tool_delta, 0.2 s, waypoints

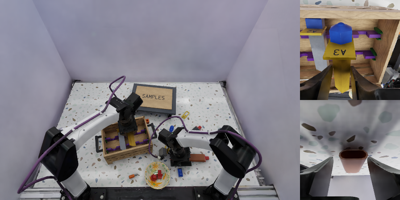R 222 859 288, 28 96 -1, 3 0 100, 63. L -87 738 376, 0 97 25, 96 -7 26, 30. Camera 871, 2 78 62, 100 -2 0

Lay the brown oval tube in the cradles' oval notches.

R502506499500500502499 L498501517504497501470
